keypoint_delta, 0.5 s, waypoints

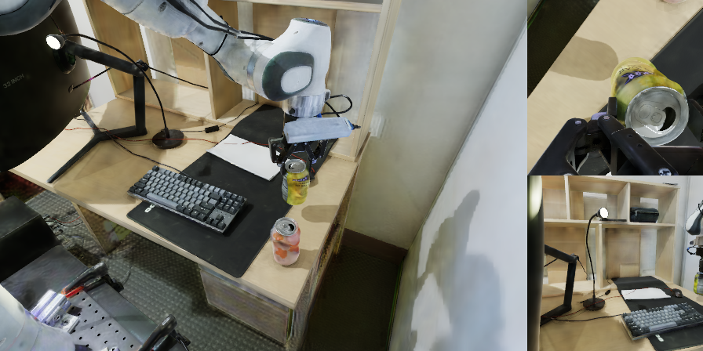R 78 468 585, -1 100 -3, -98 -2 -19, 66. Camera 629, -1 64 77, 100 1 0

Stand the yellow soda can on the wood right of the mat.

R525530467494499515508501498
